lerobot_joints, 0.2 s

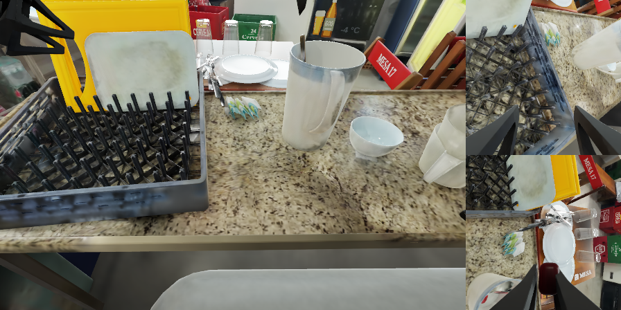R joints -80 42 -23 -116 11 54 -72, 527 -16 480, 55 51 -66, 79 -6 61, 14. L joints -102 69 -82 -64 91 59 -58, 486 351 304, 46 -65 -61, -30 -76 58, 50. Torso joints 629. Base. Camera 63 60 447, 71 -1 -71, -1 -100 1
{"right_j1.pos": -79.6, "right_j2.pos": 42.2, "right_j3.pos": -22.8, "right_j4.pos": -115.9, "right_j5.pos": 10.8, "right_j6.pos": 53.7, "right_j7.pos": -72.4, "right_grip.pos": 15, "left_j1.pos": -101.7, "left_j2.pos": 68.6, "left_j3.pos": -82.1, "left_j4.pos": -63.9, "left_j5.pos": 90.5, "left_j6.pos": 59.3, "left_j7.pos": -58.2, "left_grip.pos": 56, "t1.pos": 628.6, "forward.pos": 0.0, "left.pos": 0.0, "turn_left.pos": 0.0}

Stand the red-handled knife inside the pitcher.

{"right_j1.pos": -81.7, "right_j2.pos": 42.5, "right_j3.pos": -20.4, "right_j4.pos": -111.3, "right_j5.pos": 13.4, "right_j6.pos": 58.2, "right_j7.pos": -75.7, "right_grip.pos": 0, "left_j1.pos": -101.7, "left_j2.pos": 68.6, "left_j3.pos": -82.1, "left_j4.pos": -63.9, "left_j5.pos": 90.5, "left_j6.pos": 59.3, "left_j7.pos": -58.2, "left_grip.pos": 57, "t1.pos": 628.6, "forward.pos": 0.0, "left.pos": 0.0, "turn_left.pos": 0.0}
